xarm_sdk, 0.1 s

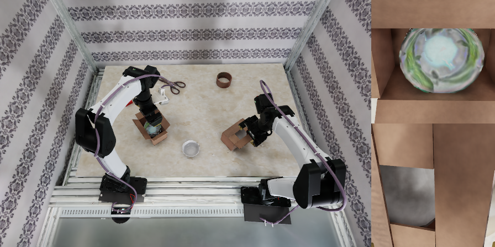R 233 -220 120, 17 21 -96, -73 -63 -27, 59. L 277 215 160, -1 1 -100, -75 -66 0, 92. Camera -193 -7 925, 50 6 -87, 9 -100 -2
right.set_servo_cartesian([232.6, -219.8, 120.5, -164.6, 2.5, -48.7])
right.set_gripper_position(541)
left.set_servo_cartesian([276.8, 214.7, 160.4, -179.7, 0.9, -48.9])
left.set_gripper_position(844)

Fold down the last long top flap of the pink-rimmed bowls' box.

right.set_servo_cartesian([234.1, -232.1, 146.2, -157.5, -0.1, -47.6])
right.set_gripper_position(643)
left.set_servo_cartesian([276.6, 215.0, 160.5, -179.7, 1.0, -49.0])
left.set_gripper_position(850)
